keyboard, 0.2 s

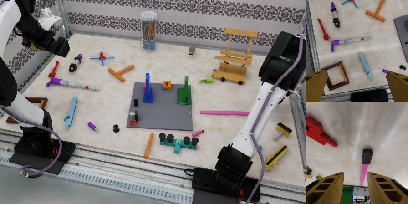R 414 687 712, -33 94 7, -4 6 -100, 36. L -349 506 765, 17 91 39, 92 0 -39, 92. Camera 755, 0 70 71, 100 1 0

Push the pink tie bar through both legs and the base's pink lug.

R> d5 f4 s2 i1 j1 x1
